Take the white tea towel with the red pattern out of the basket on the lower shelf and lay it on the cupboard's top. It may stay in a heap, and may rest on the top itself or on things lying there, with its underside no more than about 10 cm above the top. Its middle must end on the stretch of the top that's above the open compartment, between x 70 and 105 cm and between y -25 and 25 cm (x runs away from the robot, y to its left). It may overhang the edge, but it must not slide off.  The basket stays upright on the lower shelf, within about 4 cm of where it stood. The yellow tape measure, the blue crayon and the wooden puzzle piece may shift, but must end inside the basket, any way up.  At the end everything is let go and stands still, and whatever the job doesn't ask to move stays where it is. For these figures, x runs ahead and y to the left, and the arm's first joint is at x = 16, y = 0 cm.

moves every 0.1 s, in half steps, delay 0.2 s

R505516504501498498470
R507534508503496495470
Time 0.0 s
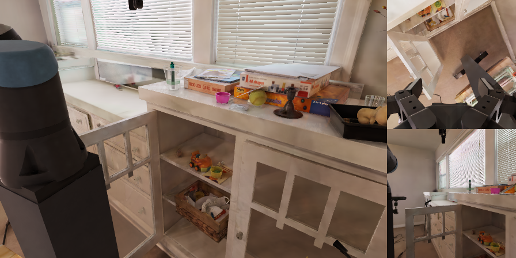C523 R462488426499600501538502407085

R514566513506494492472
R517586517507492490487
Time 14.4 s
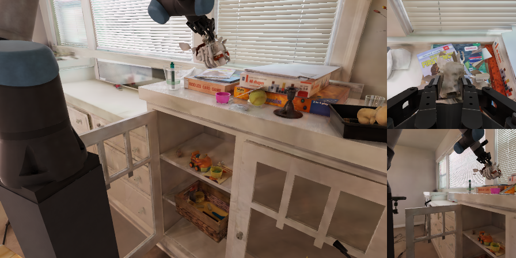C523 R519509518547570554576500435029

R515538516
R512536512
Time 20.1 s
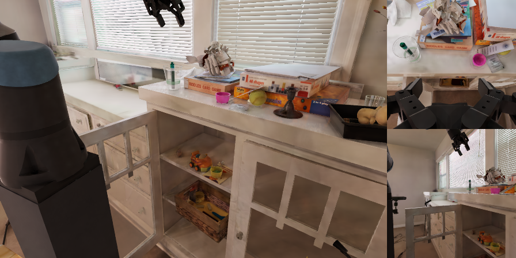C523 R484497464535584540576500435085

done
